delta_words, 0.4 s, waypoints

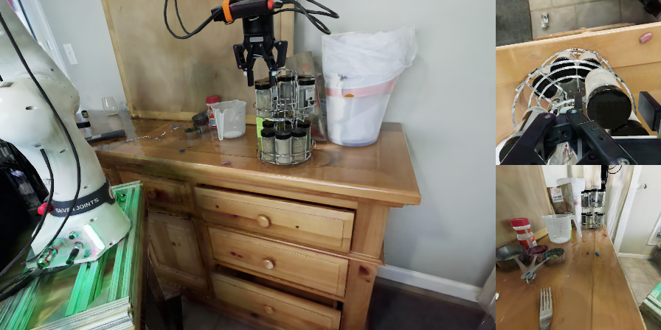R 25 116 680, -1 100 -1, -86 -1 51, 59. Camera 354, -4 46 89, 100 9 0

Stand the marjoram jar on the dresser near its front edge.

R right 6 down 6 away 2 tipright 1 close 1
